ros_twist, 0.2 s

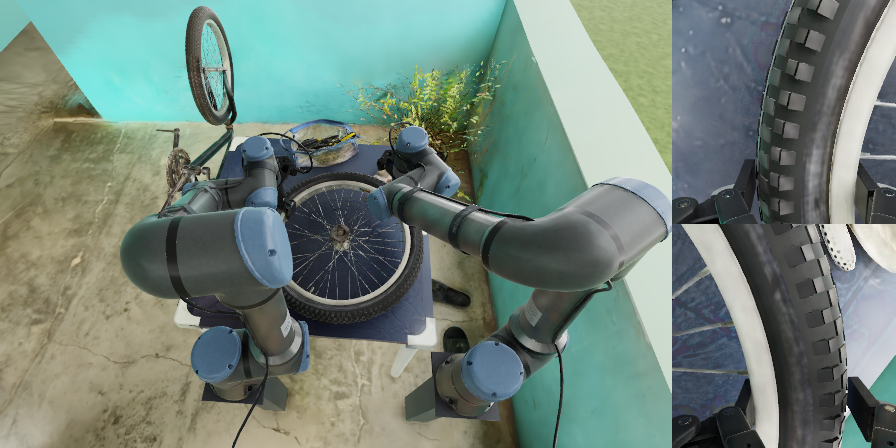R 506 -140 103, 5 -5 -100, 56 -83 7, 63. L 473 247 83, 6 -5 -100, -42 -91 2, 63. Camera -163 22 1049, 53 4 -85, 6 -100 -1

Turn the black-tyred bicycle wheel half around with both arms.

right_twist: {linear: {x: 0.130, y: 0.113, z: -0.001}, angular: {x: -0.04, y: 0.05, z: 0.78}}
right_gripper: {position: 0.022}
left_twist: {linear: {x: -0.168, y: 0.050, z: -0.012}, angular: {x: -0.07, y: 0.04, z: 0.78}}
left_gripper: {position: 0.022}
